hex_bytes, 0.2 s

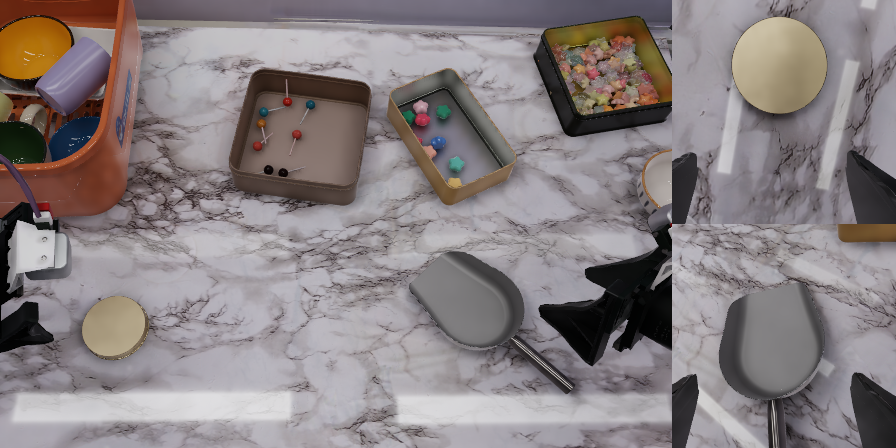R 270 686 256, -66 33 68, 75 27 60, 84. L -328 726 256, 62 77 12, 20 -1 -98, 83. Camera 849, 1 90 44, 100 -1 0

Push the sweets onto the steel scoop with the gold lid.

8BB8088027C78797E7000800800800800800800000
